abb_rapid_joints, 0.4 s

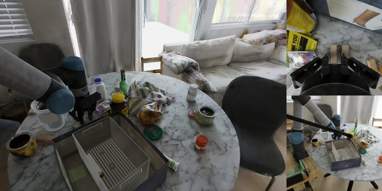R joints -195 -78 131 -143 -90 75, 444 18 30, 0 0 -100, -100 0 0, 36. Camera 138 -516 557, 68 47 -57, 58 -82 2
MoveAbsJ [-195.2,-77.7,131.1,-143.2,-90.1,75.0], vmax, fine, tool0;
g_MoveTo 36.5;

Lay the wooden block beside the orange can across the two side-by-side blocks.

MoveAbsJ [-195.4,-80.9,130.1,-139.2,-90.1,74.8], vmax, fine, tool0;
g_MoveTo 36.2;
